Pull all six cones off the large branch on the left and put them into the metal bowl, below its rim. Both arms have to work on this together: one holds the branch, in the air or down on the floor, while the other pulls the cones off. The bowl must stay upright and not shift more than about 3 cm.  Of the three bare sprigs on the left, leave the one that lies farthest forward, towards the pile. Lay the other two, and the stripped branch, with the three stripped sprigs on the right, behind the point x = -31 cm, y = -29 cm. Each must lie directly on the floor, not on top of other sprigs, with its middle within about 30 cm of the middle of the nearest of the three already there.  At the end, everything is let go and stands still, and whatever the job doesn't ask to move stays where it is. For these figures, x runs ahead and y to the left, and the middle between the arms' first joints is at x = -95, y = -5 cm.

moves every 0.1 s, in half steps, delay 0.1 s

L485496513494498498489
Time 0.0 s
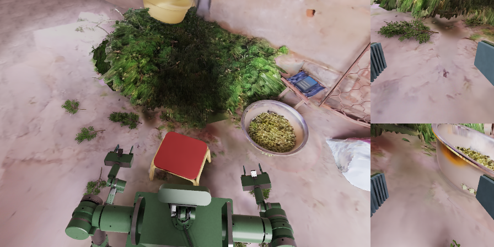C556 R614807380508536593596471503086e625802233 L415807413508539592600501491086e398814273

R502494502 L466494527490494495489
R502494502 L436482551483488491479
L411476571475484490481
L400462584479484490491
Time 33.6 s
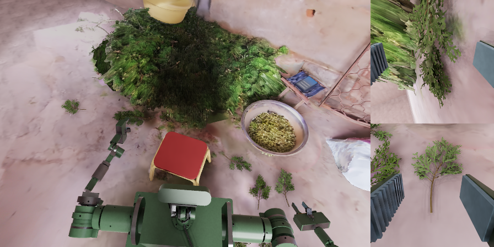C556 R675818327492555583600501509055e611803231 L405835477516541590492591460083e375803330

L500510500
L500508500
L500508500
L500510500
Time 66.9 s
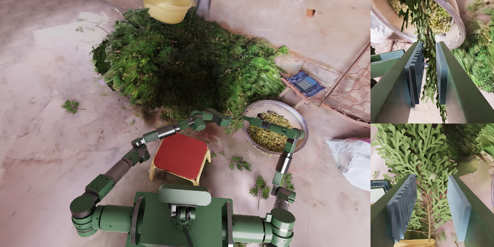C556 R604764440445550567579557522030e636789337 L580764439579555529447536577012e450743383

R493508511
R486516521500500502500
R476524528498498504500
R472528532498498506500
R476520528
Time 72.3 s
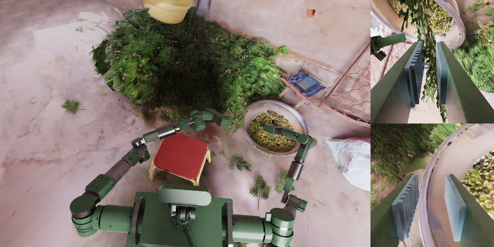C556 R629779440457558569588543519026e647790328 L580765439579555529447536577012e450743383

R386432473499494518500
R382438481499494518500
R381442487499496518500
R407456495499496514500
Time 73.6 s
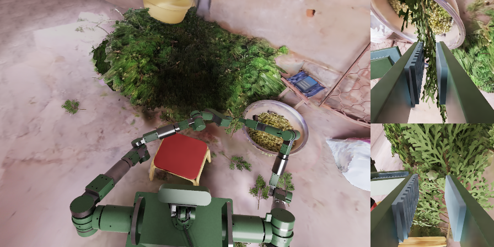C556 R594763437443550565577559522026e632791337 L580765439579555529447536577012e450743383

R471522534
R476520526498500500495
R481514517498502500495
R491506511500500500477
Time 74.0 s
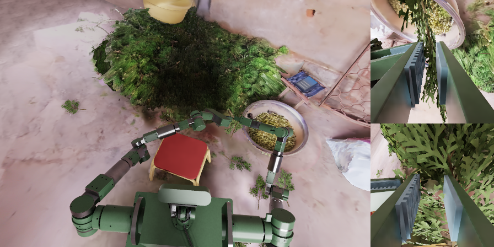C556 R589767443444551565578559521022e629791339 L580765439579555529447536577012e449743383

R496502502500500500478
R498500500500500500487
R500500500500500500487
R502498498500500500487
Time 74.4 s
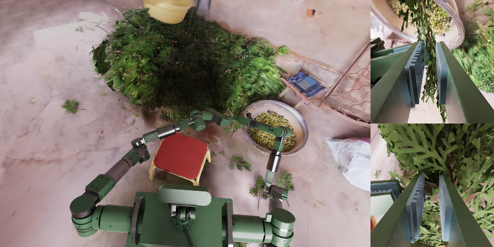C556 R589768443444551565578559521014e628791339 L580765440578555529446536576012e449743383

R504496496
R511490487
R518482479
R520480476
R520482476
R511490487
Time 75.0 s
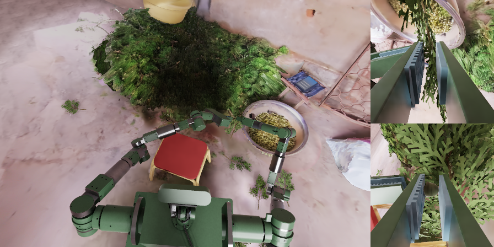C556 R592764439444551565578559521014e631791339 L580764439579554529447536577012e449743383

R504498498
hold
hold
R526510500502502496490
R552520500501502490490
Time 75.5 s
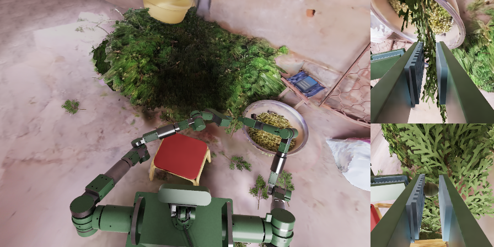C556 R595763438444551566579558522014e634790337 L580764439579554529447536577012e449743383

R587538505501504484490
R615552513502504480490
R622564525502506480490
R617568533503506482490
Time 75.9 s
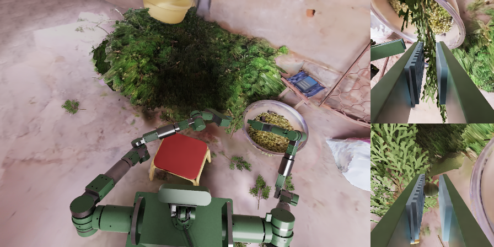C556 R617774441454557568586546520014e642790332 L580764439579554529447536577012e449743383

R609572538503504482490
R605576542503506482490
R600582545503506482490
R594586545501504482490
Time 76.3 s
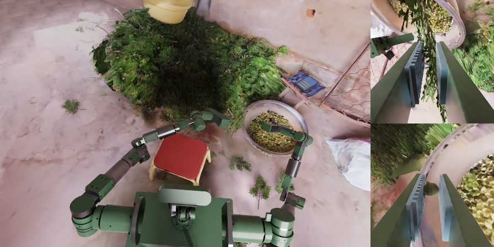C556 R640791450465561571593533518013e647788329 L580764439579554529447536577012e449743383

R588592544501504482490
R583598542502506480490
R567598531503506482490
R550596522503504484490
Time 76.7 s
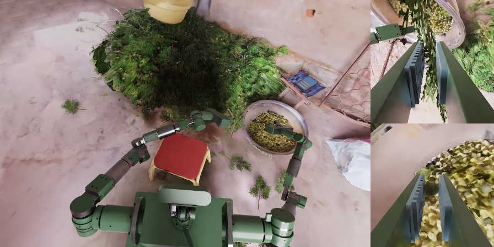C556 R659812459477564573597518515014e648788330 L580764439579554529447536577012e449743383

R525570512501502492514
R506542504500500498505
R502518502500500500509
R500504500500500500509
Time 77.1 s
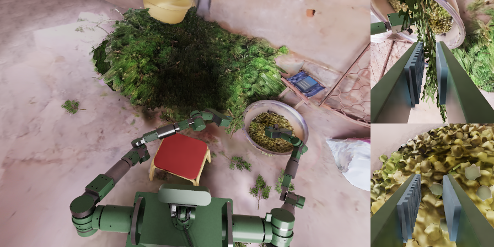C556 R662823460480565573598514514024e647788330 L580764439579554529447536577012e449743383

hold
hold
hold
hold
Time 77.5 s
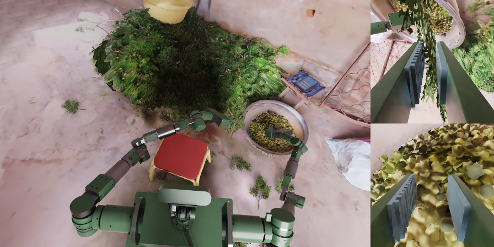C556 R662823460480565574598514514030e647789329 L580764439579554529447536577012e449743383

R487486487498498504500
R472470474499494508500
R450452450499490512506
R434440427497488516506
R428438417499490516500
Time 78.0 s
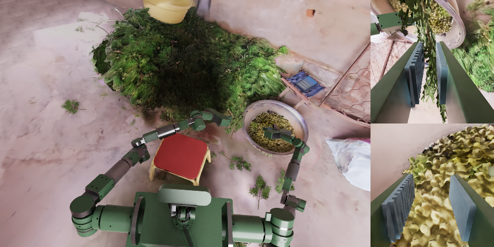C556 R651813450469563571595523521035e648792323 L580764439579554529447536577012e449743383

R428438417503494516500
R422442420505498516500
R416442424507500516500
R408452429509500519500
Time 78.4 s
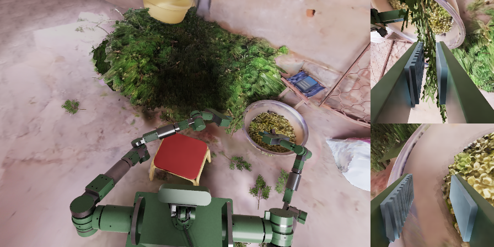C556 R634798433461556573591534524035e646799309 L580764439579554529447536577012e449743383

R403458433510502521500
R393474438512506521500
R387484444514510523500
R380498453512512525500
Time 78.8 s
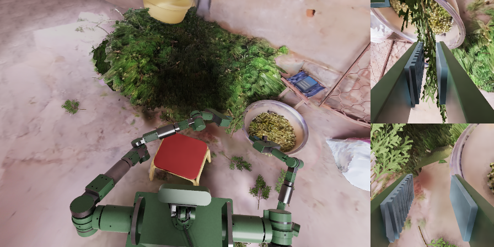C556 R614791421456543579586545524035e636807297 L580764439579554529447536577012e449743383

R379504461514512527500
R408506475512510523500
R435504485507508517500
R467502492503504508500
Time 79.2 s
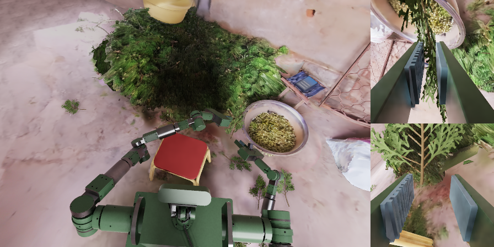C556 R591791414457526586578558521035e616816283 L580764439579554529447536577012e449743383

R492502497
hold
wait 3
R493502513
R488506527500498500500
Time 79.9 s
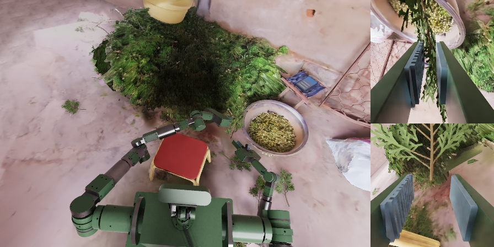C556 R590791415457527586578559521035e612816283 L580764439579554529447536577012e449743383

R483508537502496500492
R479508546502498500492
R481508540
R484506529
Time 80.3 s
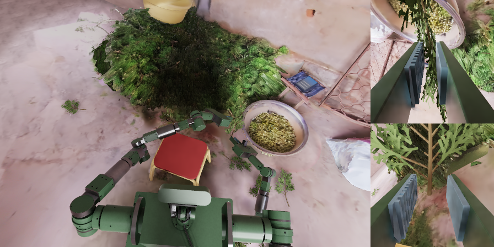C556 R586793422455526586578559522029e610816288 L580764439579554529447536577012e449743383

R491504517500500500472
R496500506500500500472
R498500502500500500489
R500502500500500500494
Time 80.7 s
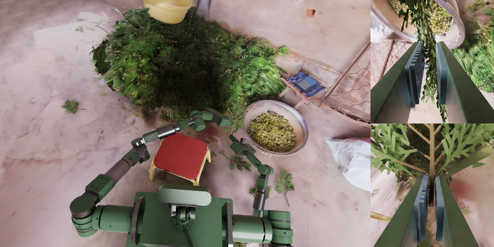C556 R584794425455526586578559523007e609816291 L580764440578555529447536577012e449743383

R500500500500500500494
R500500500500500500494
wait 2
L500500500500500500518
L500500500500500500518
L500500500500500500509
hold
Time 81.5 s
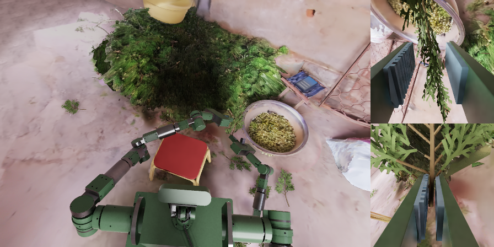C556 R585794426456526586578559522007e608816291 L580765440578555529446536577029e449743383

hold
hold
L498500500500500500515
L496498498500500500515
L479484492e492528495
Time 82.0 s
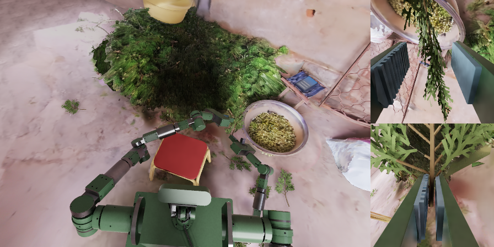C556 R585794426456526586578559522007e609816291 L580764439579554529447536577043e449744383

L463474487e480538496
R506498498502494498494 L444466480
R514498493504488498494 L432454477
R538496475507470491494 L432450479
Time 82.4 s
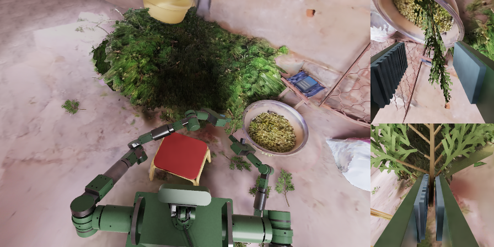C556 R585794425453526584577558526007e613815291 L571757435579554529447536577044e443749384

R557492458509452485494 L438448481e468518502
R578492440509444481494 L455462487e490522495
R583496426510438479494 L473478490
R580510414506436477494 L488488495
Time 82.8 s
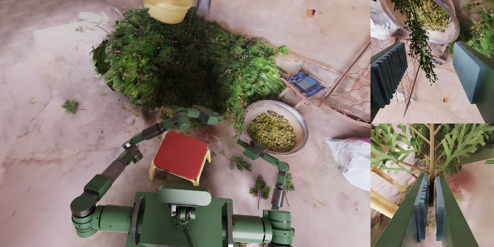C556 R600793412424528559565544562007e637807295 L560747431579554529447536577044e436751385

R573522406504438474494 L496498500
R557538401502442468494
R542554397499444464494 Le510510493
R522564398499448456494 Le510510493
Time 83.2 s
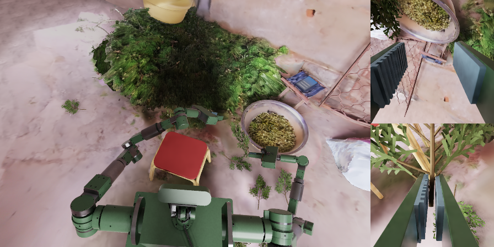C556 R611800393414544526541531586007e654798299 L559747432579554529447536577044e436751385

R506570399500452452494
R491572404506454449494
R479572411510458447494
R474570426514460447494
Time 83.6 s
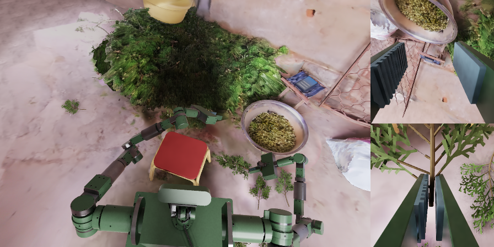C556 R611815371432573498516517597007e661793296 L558747432578555530446536576044e436752385

R473568440518462446494
R483570463517470461494
R491570481516476473494
R495566490509488485494
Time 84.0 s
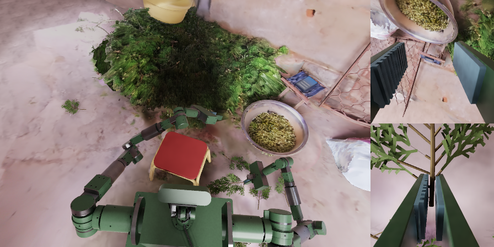C556 R607830360461592495493503600007e663793292 L558747432579554529446536576044e436752384

R496562494
R500550498
R500538498
R500522500
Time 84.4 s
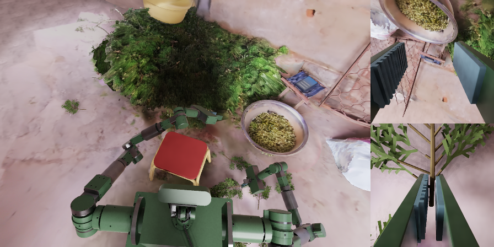C556 R606842359465594496490501599007e662794288 L558747432579554529446536576044e436752384

R500512500
R500504500
hold
hold
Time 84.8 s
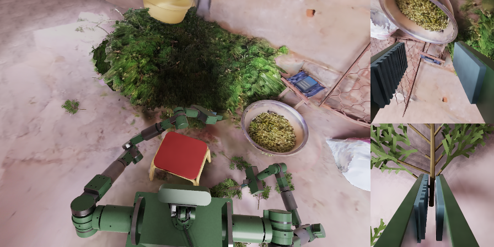C556 R606845359465594496490501599007e661795287 L558747432579554529446536576044e436752384

hold
R500502500500500500525
R500500500500500500525
R500500500500500498513
hold
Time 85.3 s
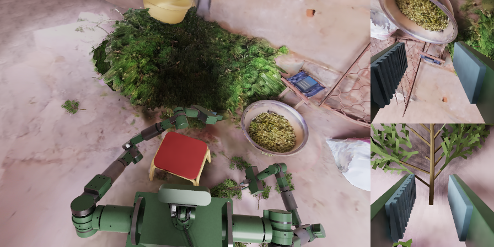C556 R606845359465594496490501599031e661795287 L558747432579554529446536576044e436752384

hold
hold
R500494500
R502486500
R504460500
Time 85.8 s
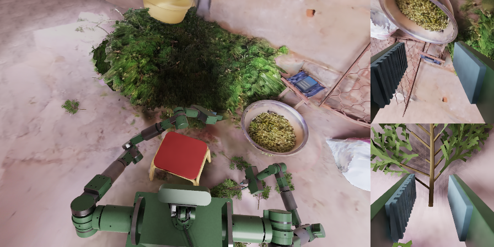C556 R606844359465594496489500599031e661795288 L558747432579554529446536576044e436752384

R506436500
R510418503500500500516
R510408503500500500516
R508422503502500500511
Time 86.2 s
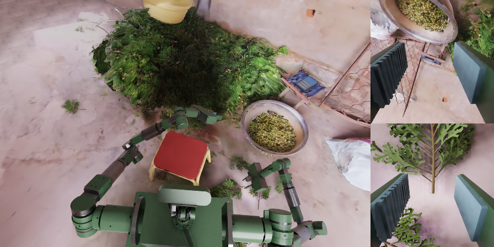C556 R607827359465594495490501599047e664792293 L558747432579554529446536576044e436752384

R506440504502500500508
R504470502
R500494502
hold
